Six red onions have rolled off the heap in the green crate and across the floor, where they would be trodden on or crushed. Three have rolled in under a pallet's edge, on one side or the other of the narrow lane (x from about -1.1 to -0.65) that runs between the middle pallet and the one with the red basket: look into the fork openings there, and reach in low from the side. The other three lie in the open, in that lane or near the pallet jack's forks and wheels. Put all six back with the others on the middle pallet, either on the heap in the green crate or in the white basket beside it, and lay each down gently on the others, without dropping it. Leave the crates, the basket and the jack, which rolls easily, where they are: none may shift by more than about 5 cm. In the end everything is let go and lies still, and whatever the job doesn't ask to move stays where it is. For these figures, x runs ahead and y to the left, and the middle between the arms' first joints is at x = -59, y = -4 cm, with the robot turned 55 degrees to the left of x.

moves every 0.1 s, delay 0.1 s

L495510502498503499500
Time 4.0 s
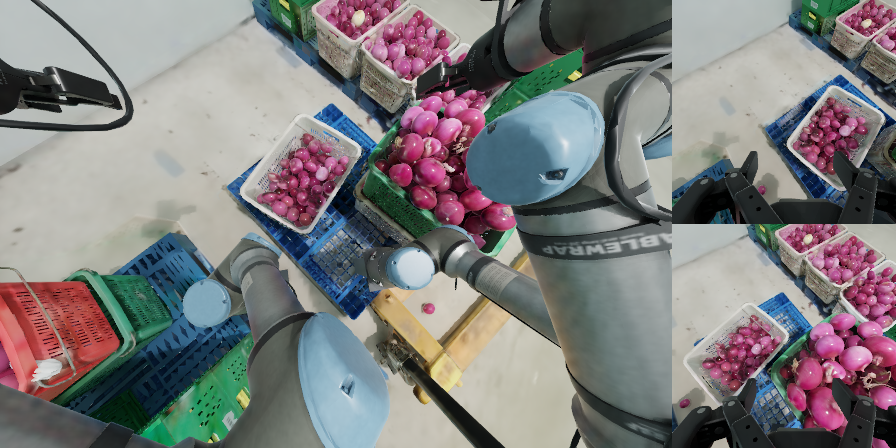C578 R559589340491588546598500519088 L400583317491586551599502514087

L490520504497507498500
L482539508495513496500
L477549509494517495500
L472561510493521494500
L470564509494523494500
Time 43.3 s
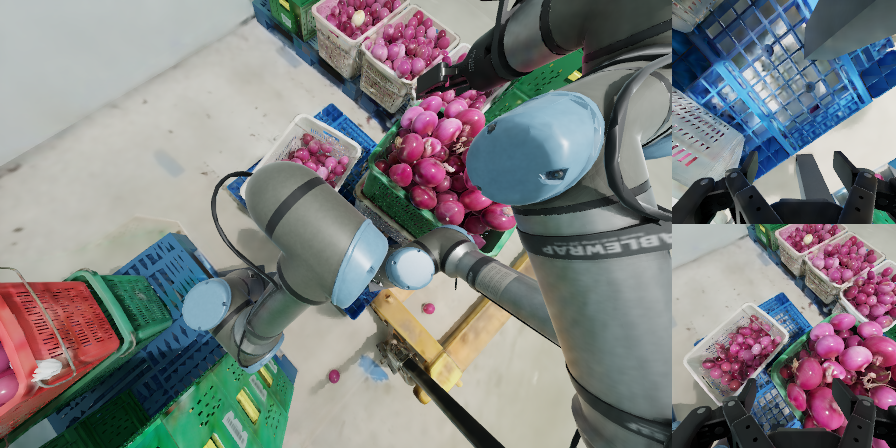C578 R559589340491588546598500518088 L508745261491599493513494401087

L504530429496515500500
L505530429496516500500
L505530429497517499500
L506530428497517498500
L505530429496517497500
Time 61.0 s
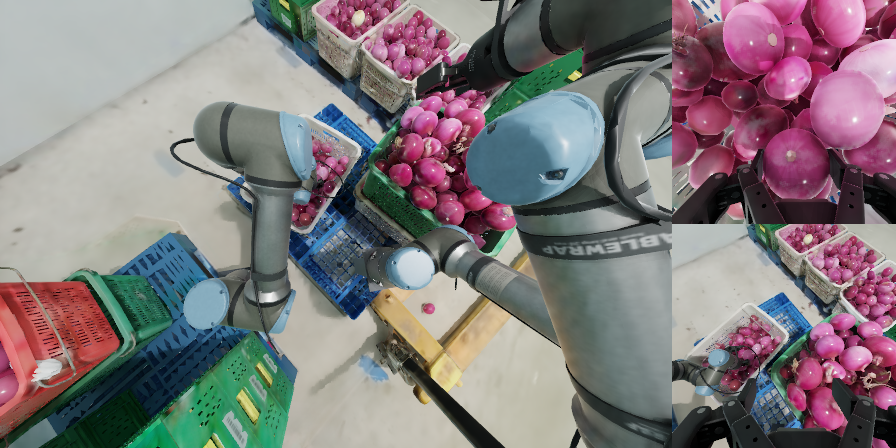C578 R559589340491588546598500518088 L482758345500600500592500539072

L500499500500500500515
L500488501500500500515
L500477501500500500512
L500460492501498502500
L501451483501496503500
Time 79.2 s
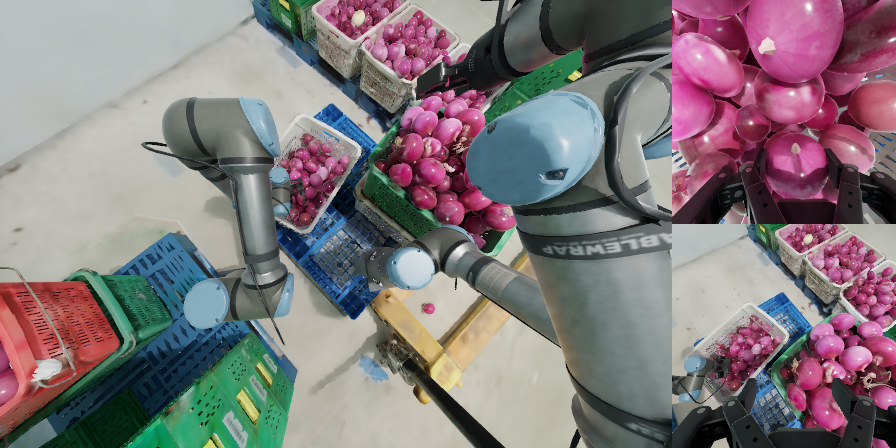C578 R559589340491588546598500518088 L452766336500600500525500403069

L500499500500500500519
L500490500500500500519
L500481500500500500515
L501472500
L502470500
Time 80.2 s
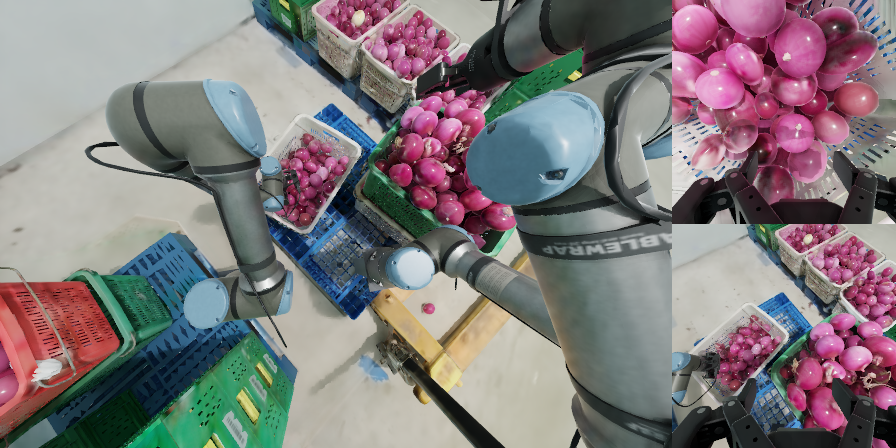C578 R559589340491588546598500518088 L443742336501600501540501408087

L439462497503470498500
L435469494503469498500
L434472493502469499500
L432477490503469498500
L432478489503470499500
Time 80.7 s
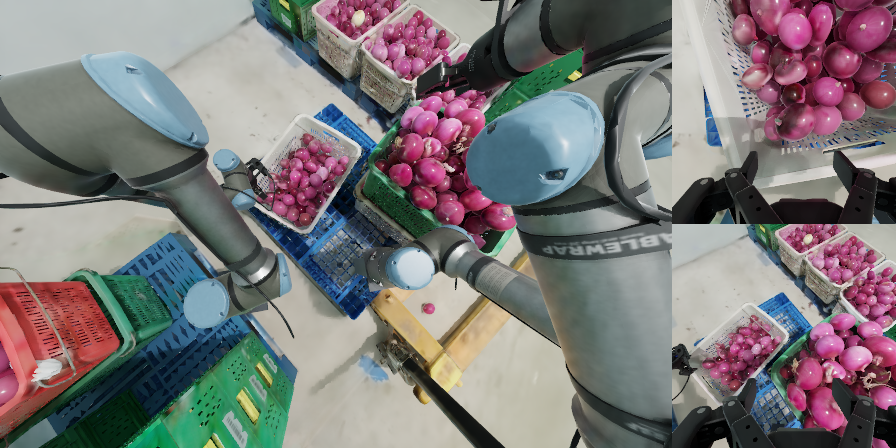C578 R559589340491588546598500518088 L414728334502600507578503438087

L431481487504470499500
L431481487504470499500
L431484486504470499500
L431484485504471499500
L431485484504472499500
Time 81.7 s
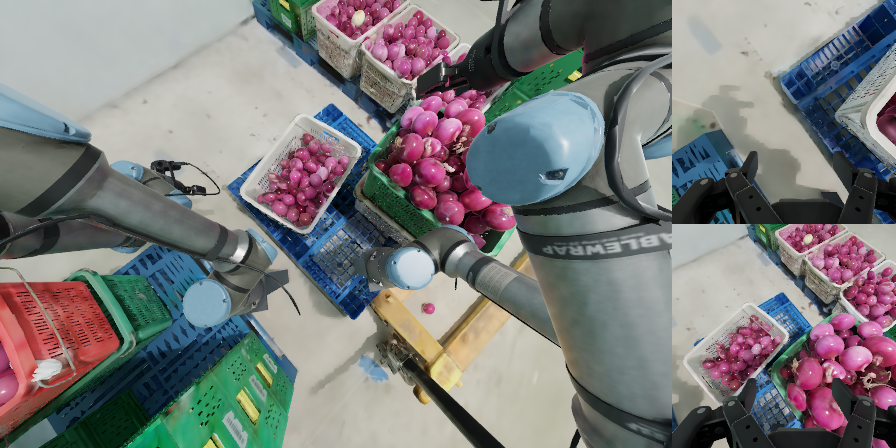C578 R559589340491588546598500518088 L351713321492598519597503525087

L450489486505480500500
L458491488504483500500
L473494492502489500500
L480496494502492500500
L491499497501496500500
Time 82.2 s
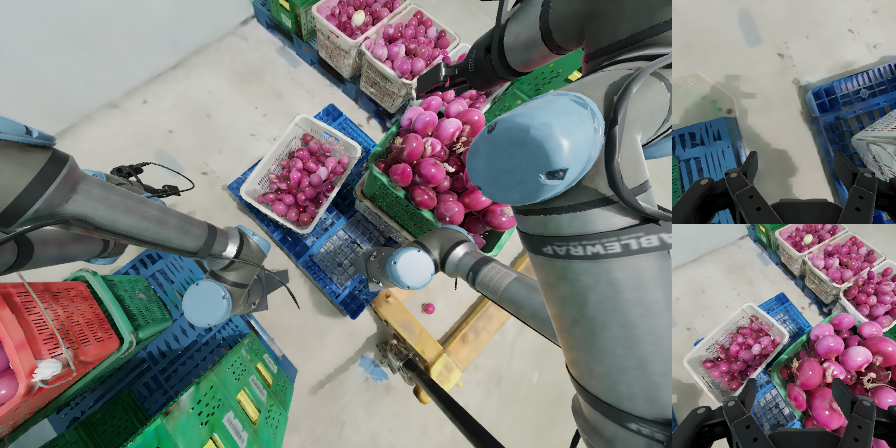C578 R559589340491588546598500518088 L334709316488597522588500547087

L495499499
hold
hold
R508505492498501501500
R515509485496503502500
R528517470493506505500
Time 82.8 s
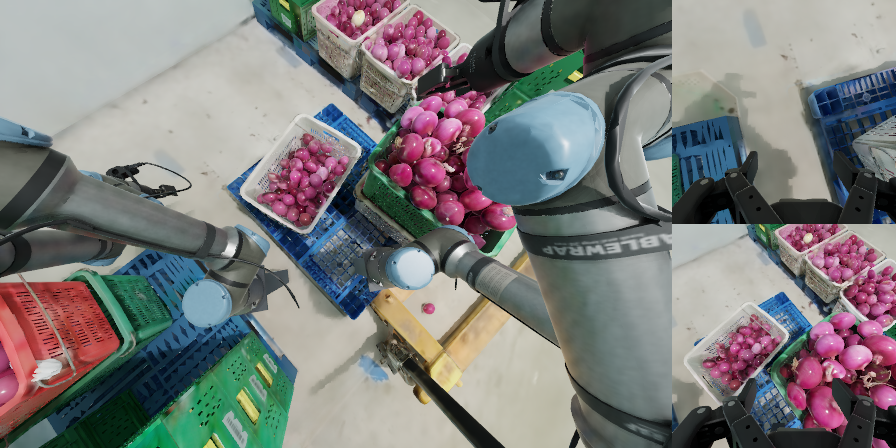C578 R562591338491589544599501517088 L333708316487597523587500549087

R534522462491507506500
R542528452489509507500
R543530449489510507500
R544531446489512507500
R543531446490512507500
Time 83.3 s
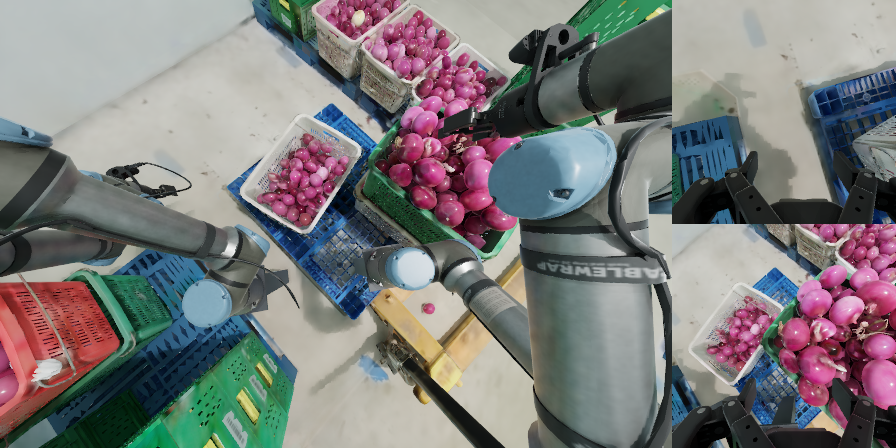C578 R577601320487594533599512504088 L333708316487597522587500549087

R541532445490513507500
R540533445490513507500
R538534444490514506500
R538534444491514506500
R536536444491515506500
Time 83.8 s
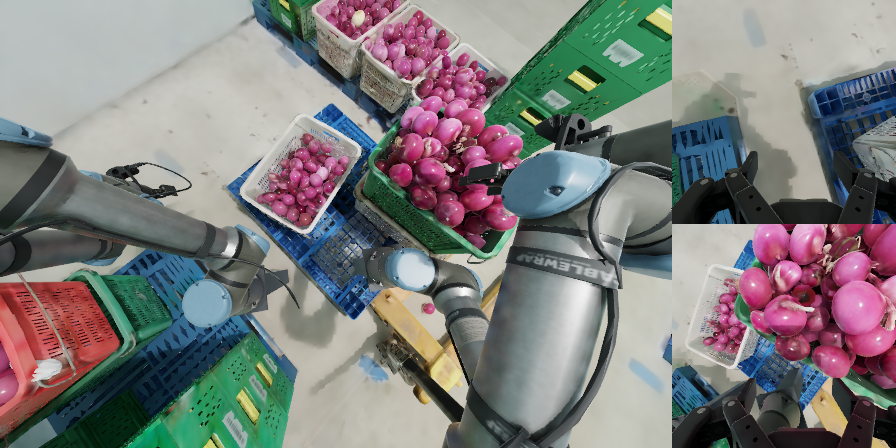C578 R597618292482596520595522478088 L333708316487597522587500549087

R536536445492515506500
R536538446492514506500
R536539446493514507500
R536542448493513507500
R536543450494513507500
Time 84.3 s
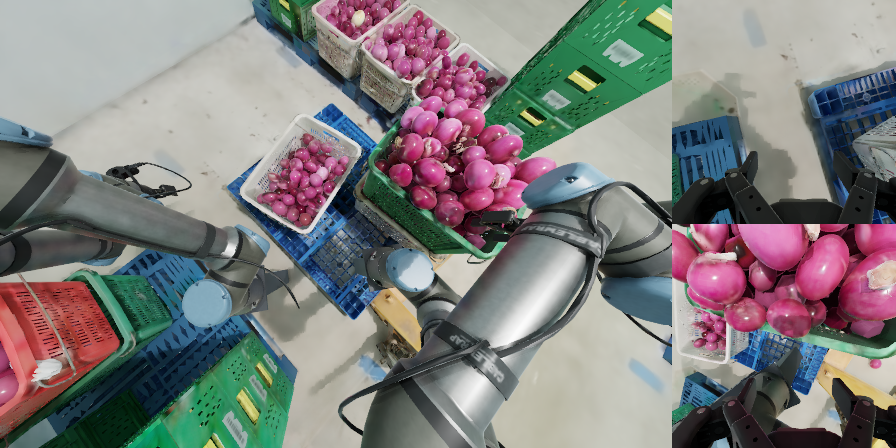C578 R614635267476596513585527454088 L333708316487597522587500549087

R537545452495511507500
R537545452495511507500
R536547453496510507500
R535548455496510507500
R534551457497509507500
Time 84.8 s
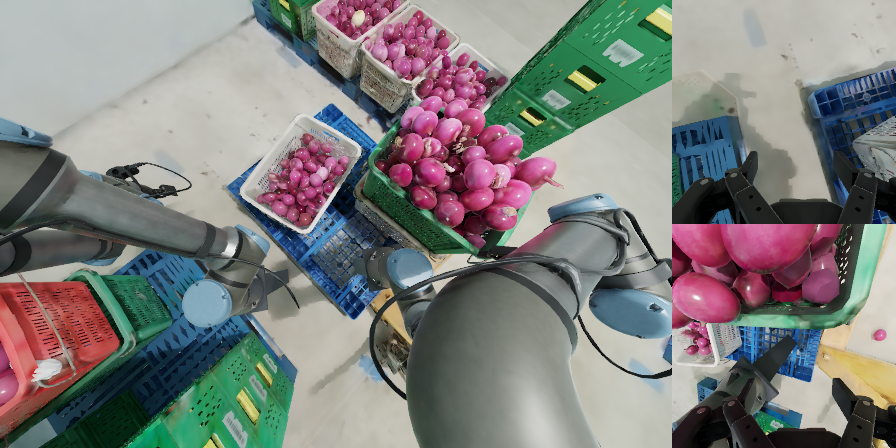C578 R628653247468594511574532440088 L333708316487597522587500549087

R534552458497508506500
R533554460498507506500
R533555461498507506500
R532558463498506505500
R531559464498506504500
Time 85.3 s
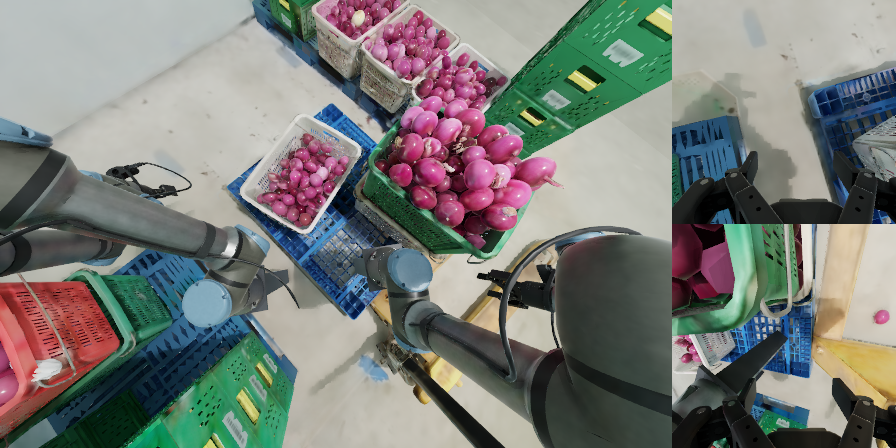C578 R645680227460591512561536430088 L333708316487597522587500549087

R529561466498505503500
R528561467497505503500
R527563469496504503500
R527564471496503502500
R526565472496503501500
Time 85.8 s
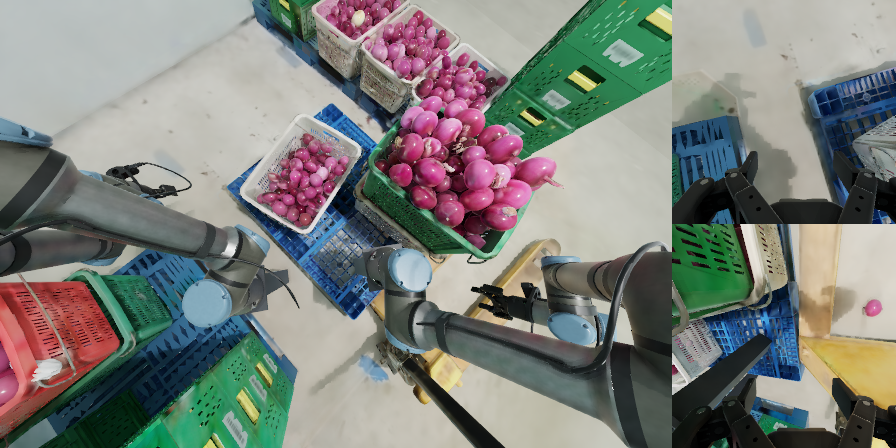C578 R657708212457589511554535424088 L333708316487597522587500549087

R525566473496503500500
R524567474495503500500
R522568476495502500500
R521569476494501499500
R521569477494501498500
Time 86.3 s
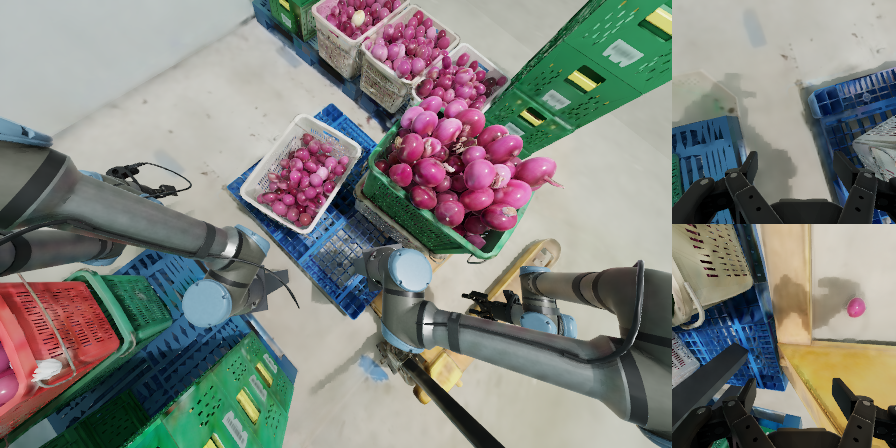C578 R667736202457590506552530420088 L333708316487597522587500549087

R520570477494502497500
R520570478494502497500
R518570478494502497500
R518570478494501496500
R517570477495501495500
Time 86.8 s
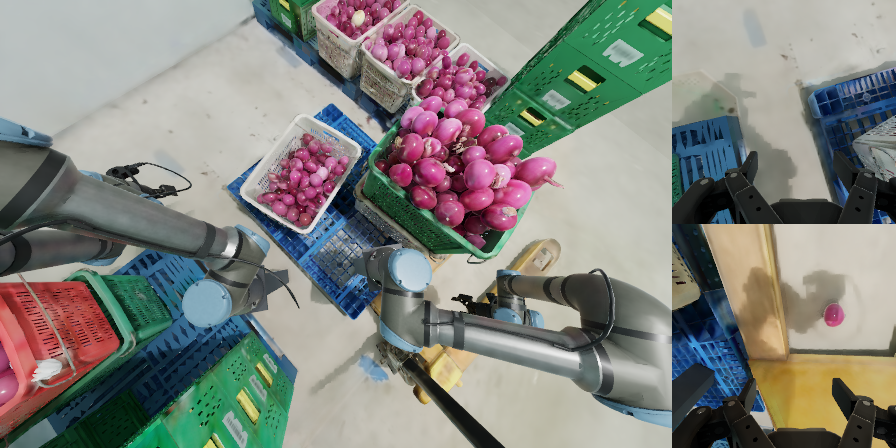C578 R677770191462592497551519416088 L333708316487597522587500549087

R517571476495501495500
R516571476495502495500
R515571476495502494500
R514567477496502493500
R513563477496502493500
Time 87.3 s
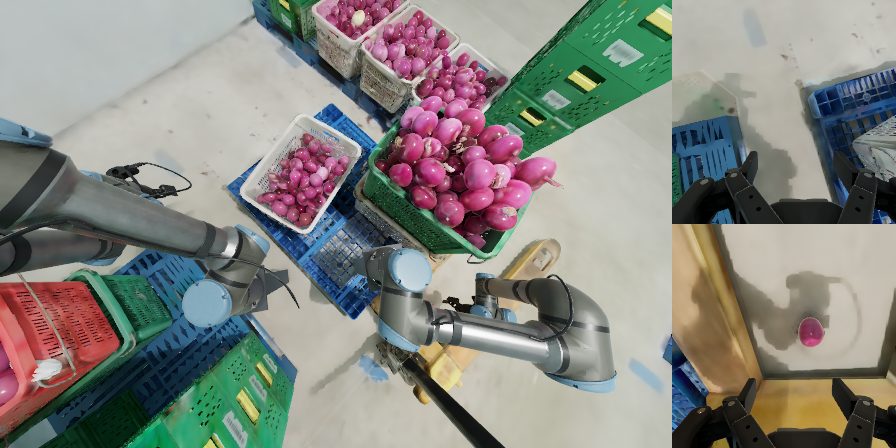C578 R684799181469595492550508414088 L333708316487597522587500549087

R510553481497502495500
R508544484497502496500
R504530490498501497500
R503521492498501497500
R500510496
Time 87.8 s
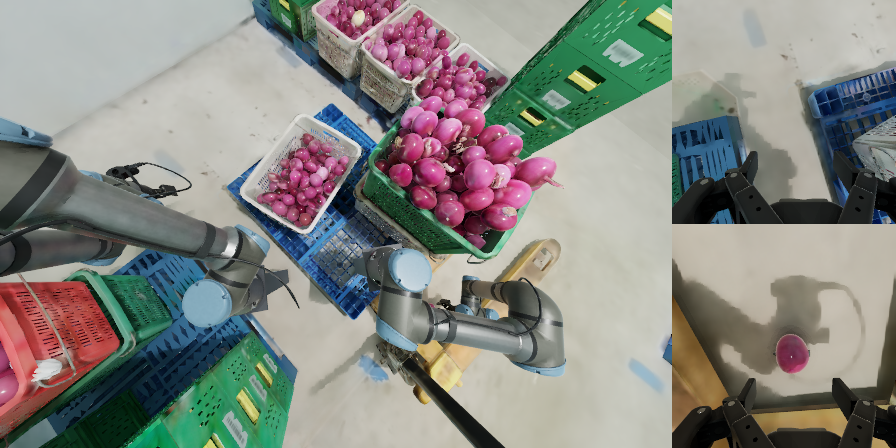C578 R688820173477596488548500413088 L333708316487597522587500549087

R500505498
hold
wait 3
R498509499
R496517498
R493530496
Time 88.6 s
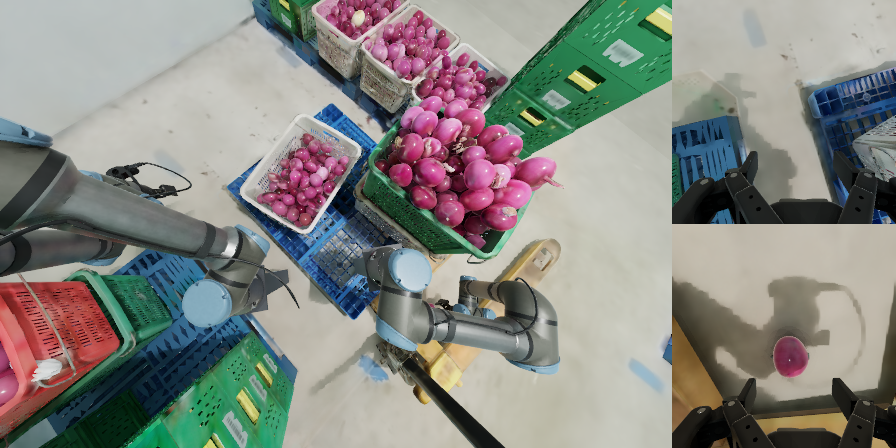C578 R688823173477597487548500412088 L333708316487597522587500549087

R491535495
R491538495
R492535495
R493532495
R493530495
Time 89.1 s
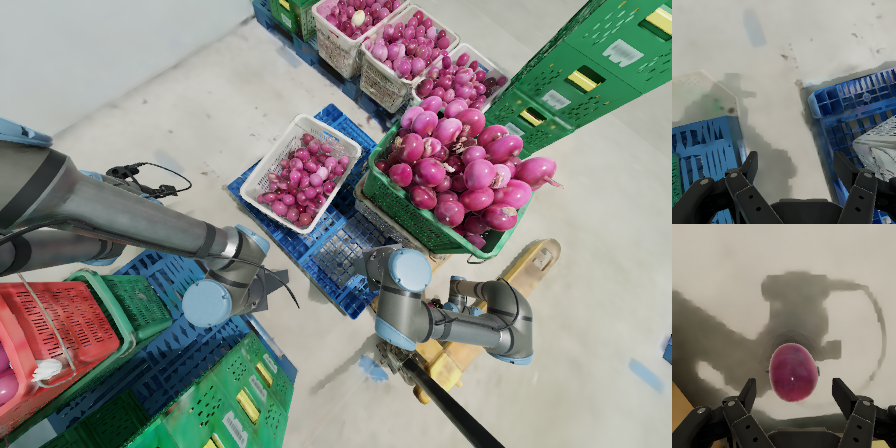C578 R684840171478597487548500412088 L333708316487597522587500549087

R494522497
R496516498
R498507499
R500503499
hold
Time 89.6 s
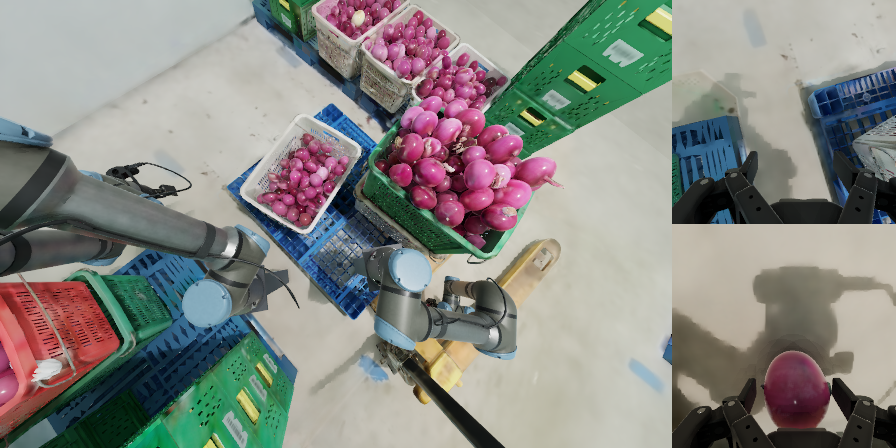C578 R682846170477597487548500412088 L333708316487597522587500549087

hold
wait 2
R501499500500499500460
R501499500500499500460
R501499500500500500460
R501499500500500500460
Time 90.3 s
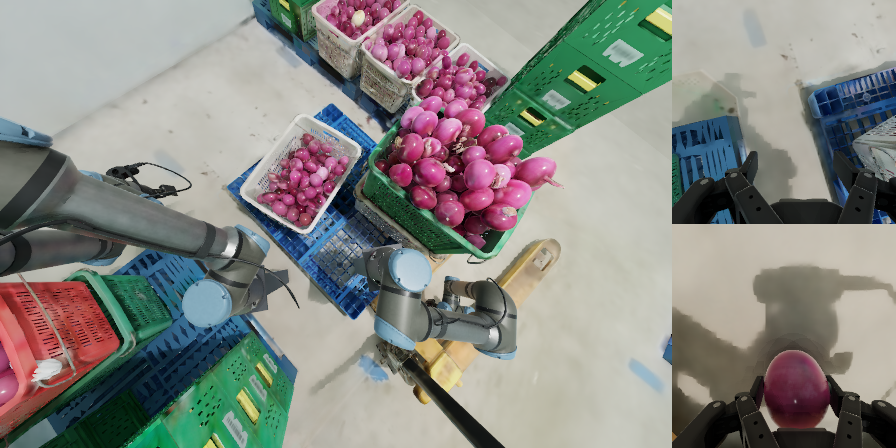C578 R682846170477597487549500413065 L333708316487597522587500549087

R502487501500500500460
R504475501500500500460
R505452504500500500460
R505440507501500501490
R500427514501500503490
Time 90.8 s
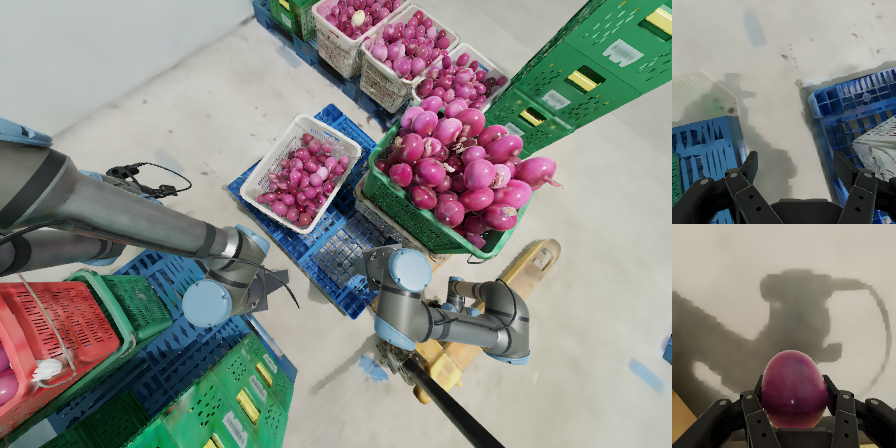C578 R683832171477596487549500413065 L333708316487597522587500549087

R497426518501501505490
R490424522501501506490
R489424523501501506490
R485425524502501506490
R485425524502501506490
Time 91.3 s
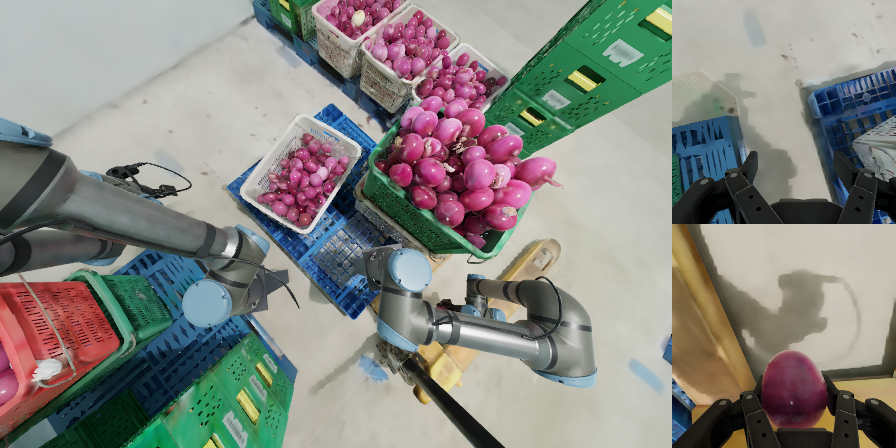C578 R679798180468594490547506412065 L333708316487597522587500549087

R483426523503502505490
R482425523503502505490
R480426522504503505490
R479426521504503504490
R477426520505503503490
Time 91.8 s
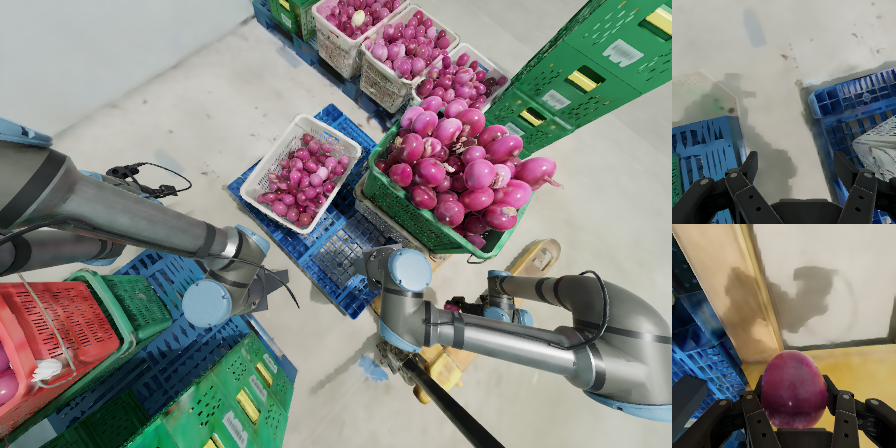C578 R671768189461592495544514411065 L333708316487597522587500549087

R476426520505503503490
R474427520505503502490
R473428521505503502490
R471429522505503501490
R471430523504503501490
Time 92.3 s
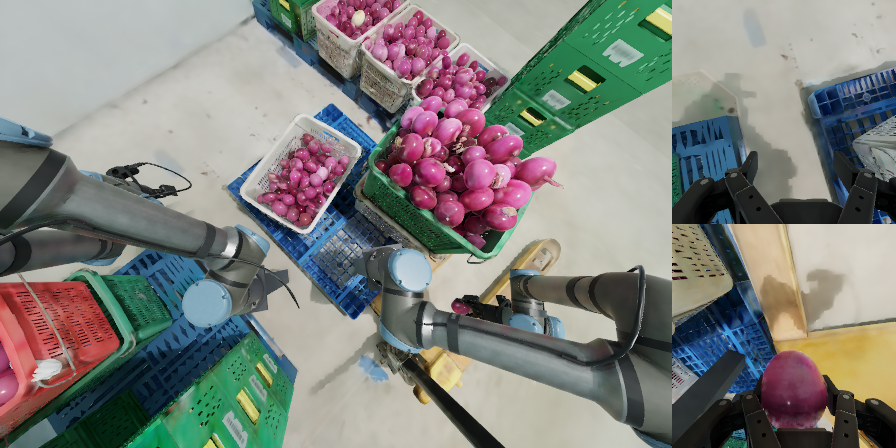C578 R659731200457590506538524411065 L333708316487597522587500549087

R468432525503502499490
R467433527503501499490
R465435529503501498490
R465436530502501498490
R463438533501500497490
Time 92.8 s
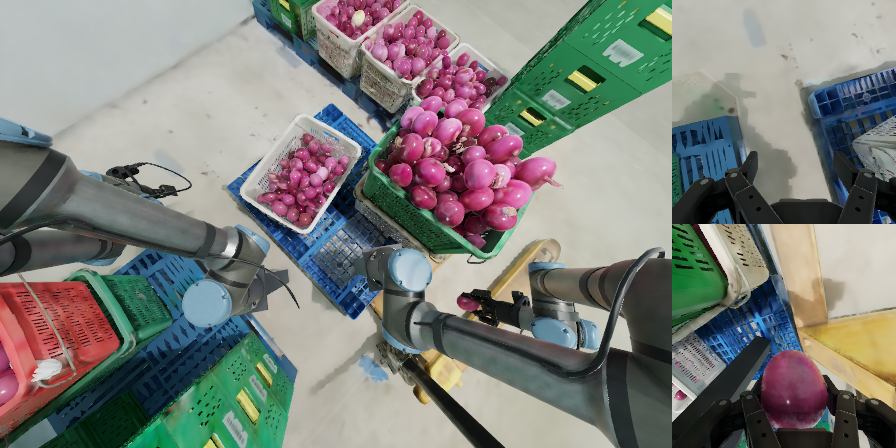C578 R644701212459591511536527411065 L333708316487597522587500549087

R462440535501499497490
R460443538501498496490
R459445539500498496490
R457448542499497495490
R457450543499497495490
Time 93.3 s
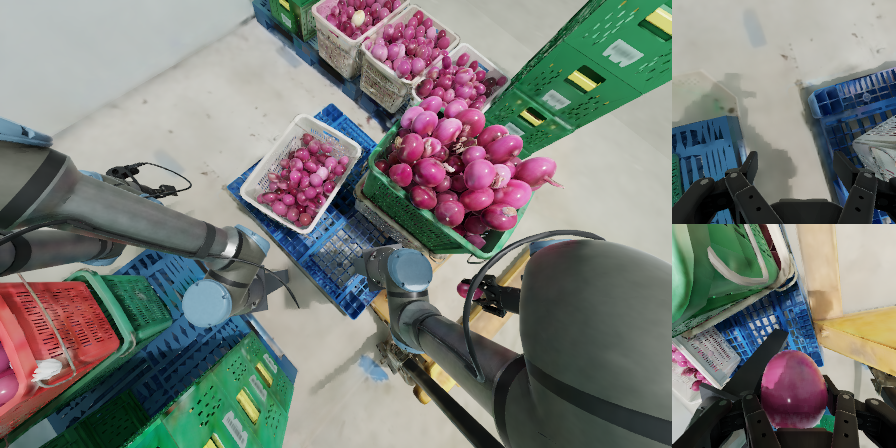C578 R626674229465593510540525412065 L333708316487597522587500549087

R455454546500495496490
R455457547500494496490
R453463551499492497490
R453468554498491498490
R451474557498489500490
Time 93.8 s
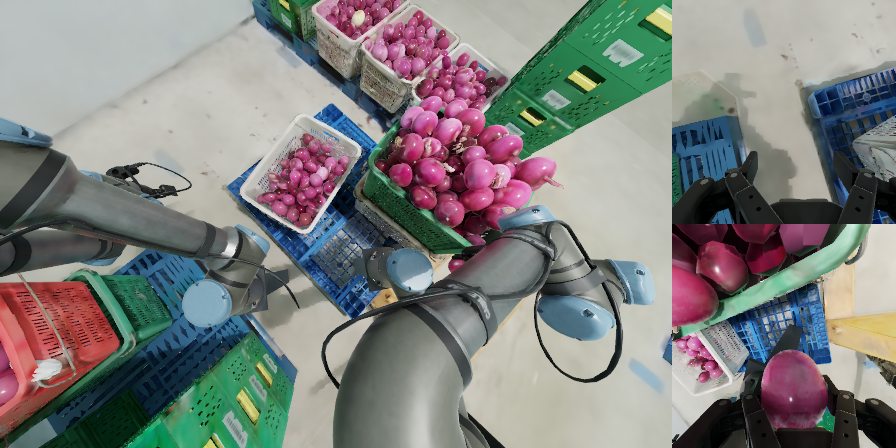C578 R606655252470595505550521416065 L333708316487597522587500549087

R451478557497488500490
R448483557497488500490
R447486556496488500490
R443490554497488499490
R441494552496487498490
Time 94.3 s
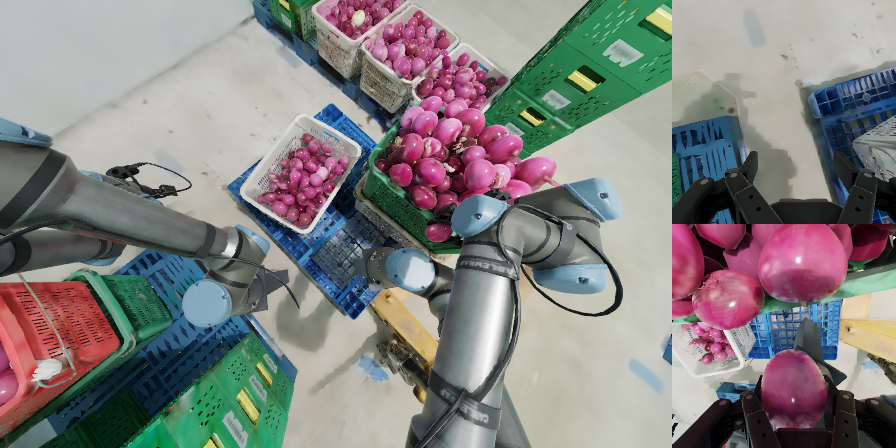C578 R585648276469595496564517425065 L333708316487597522587500549087

R438498549497488497490
R436501546497489496490
R434506543499491494490
R434509541499492493490
R433516539500494492490
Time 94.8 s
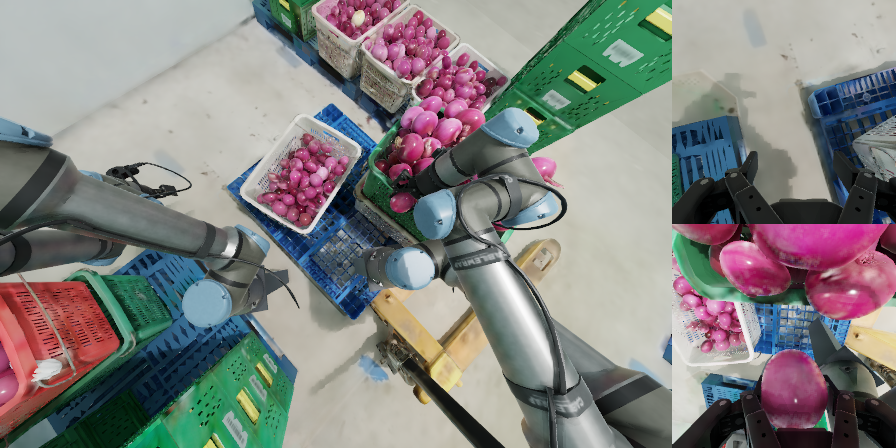C578 R553648299478597488578510438065 L333708316487597522587500549087

R434520537500495492490
R435527536500497492490
R437531535500498493490
R439539533500499493490
R441543532501500493490
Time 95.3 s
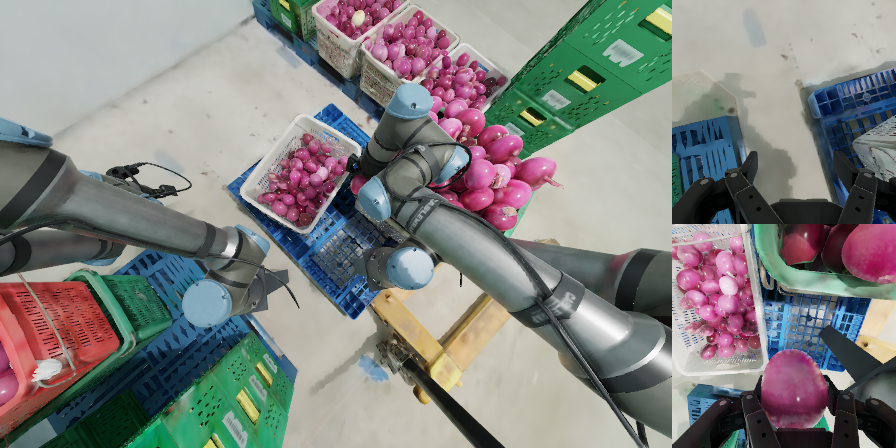C578 R527659314489599487581501442065 L333708316487597522587500549087

R444547531501501494490
R445549530501502495490
R447552529501503496490
R448554529502504496490
R450556528502504496490
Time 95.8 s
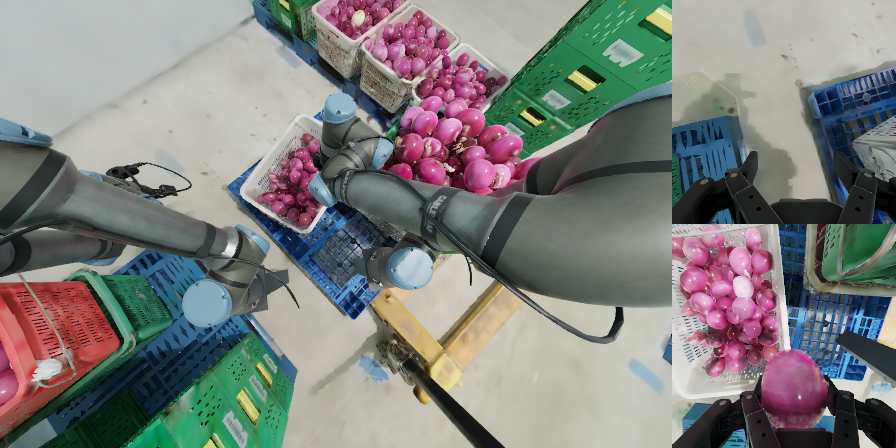C578 R502681329497599488580495440065 L333708316487597522587500549087

R451557527502504497490
R453559526502504498490
R454560526503504498490
R455562525503504498490
R455563524504504499490
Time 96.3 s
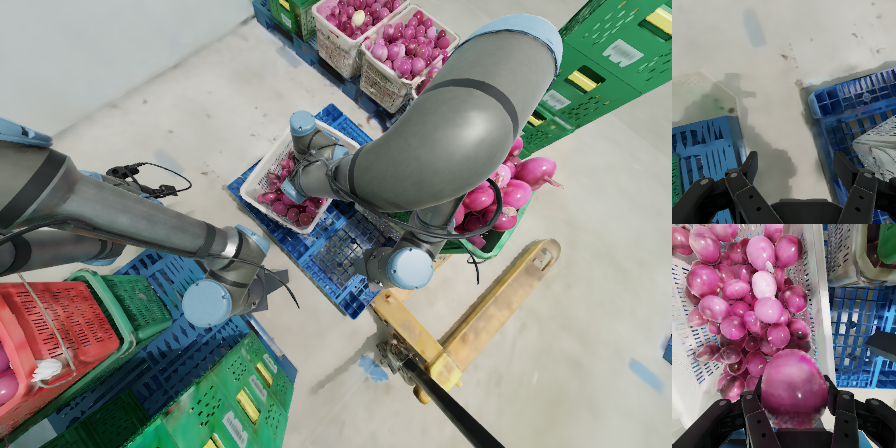C578 R478709342501600493575495434065 L333708316487597522587500549087

R458564523504505500490
R459565522504505500490
R463564520504504500490
R467563517503503501490
R480555510502502501490
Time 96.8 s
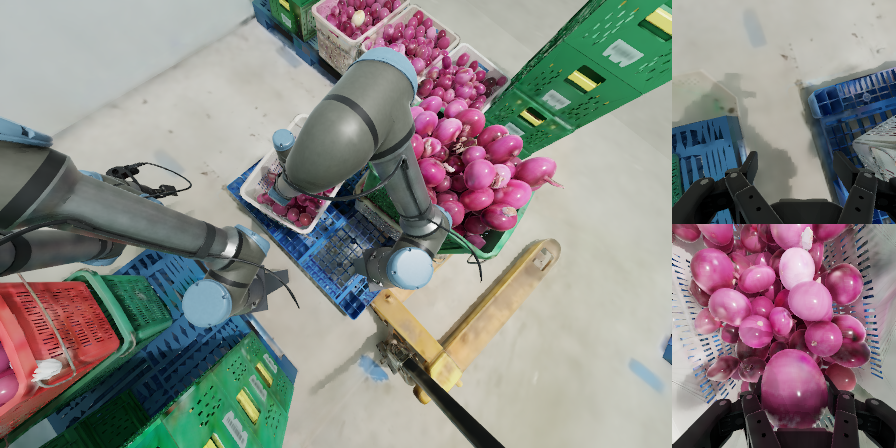C578 R462735352500600499571499429065 L333708316487597522587500549087

R491548504
R499534499
R500525500
R500513500
R500506500
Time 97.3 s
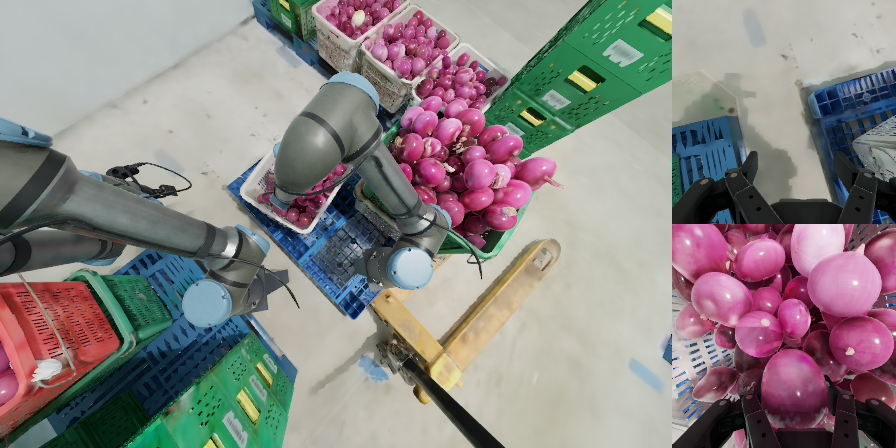C578 R458753353500600500570500428065 L333708316487597522587500549087

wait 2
R501502499
R501503499
R501504499
R502504499
R501503499
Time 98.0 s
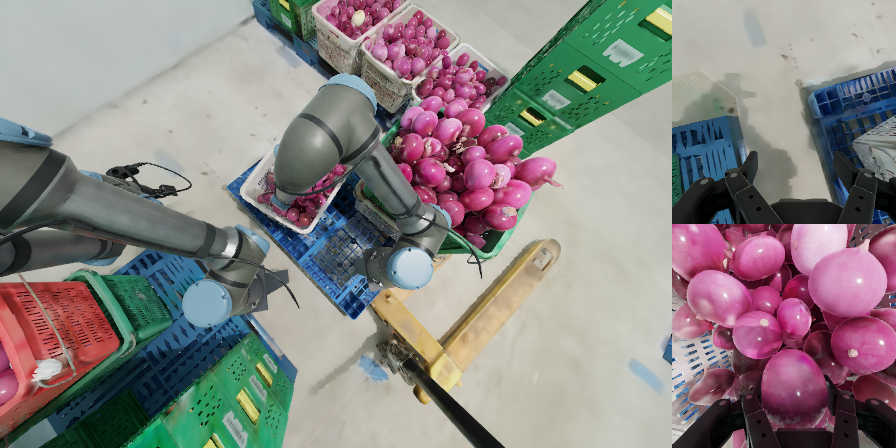C578 R458753353500600500570500428065 L333708316487597522587500549087

R501503499
R502503498
R501504498
R501504498
R501504499
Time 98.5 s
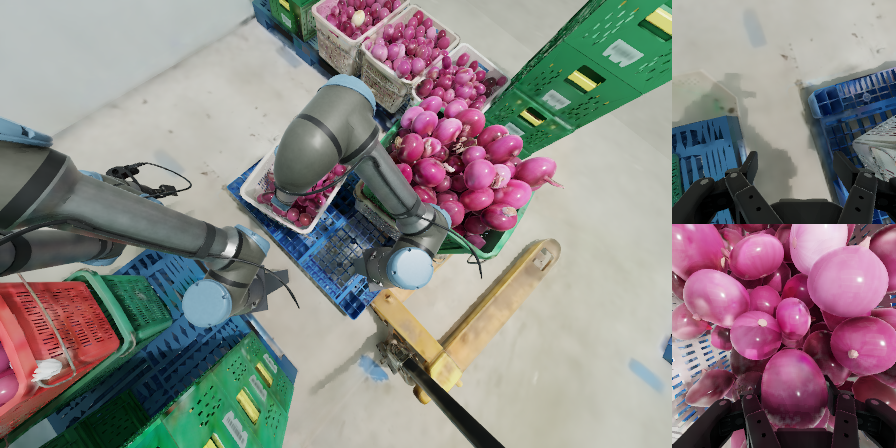C578 R459755353500600500570500428065 L333708316487597522587500549087

R501503500
R501503500
R501503500
R500503500
R500503500
